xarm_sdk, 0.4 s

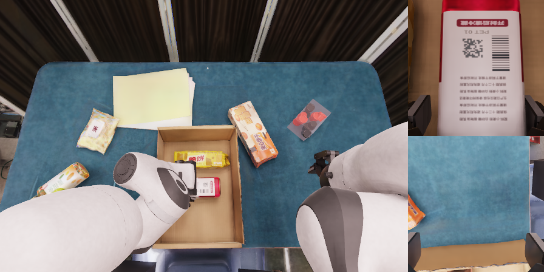R 330 -253 311, -2 -1 -100, -100 0 2, 85. L 357 34 50, 3 -40 -92, -100 -9 1, 71. Camera 248 -4 876, 33 1 -94, 7 -100 1
right.set_servo_cartesian([330.0, -252.8, 310.7, 178.6, -0.4, -90.1])
right.set_gripper_position(850)
left.set_servo_cartesian([356.9, 34.5, 49.9, 179.7, -23.8, -84.5])
left.set_gripper_position(706)

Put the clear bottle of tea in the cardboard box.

left.set_servo_cartesian([356.4, 35.3, 71.7, 179.6, -23.7, -84.6])
left.set_gripper_position(707)
